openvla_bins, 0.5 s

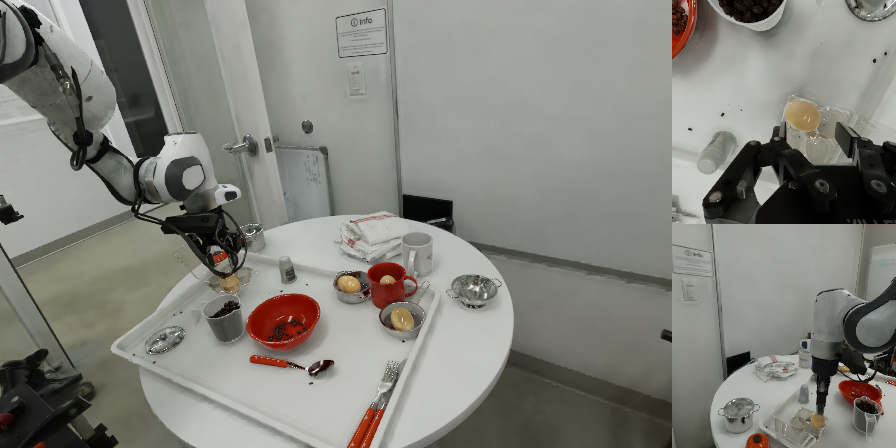R -294 105 959, 13 89 44, -98 4 21, 55. Camera 583, -13 -89 -44

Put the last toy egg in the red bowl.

132 150 142 128 128 128 167
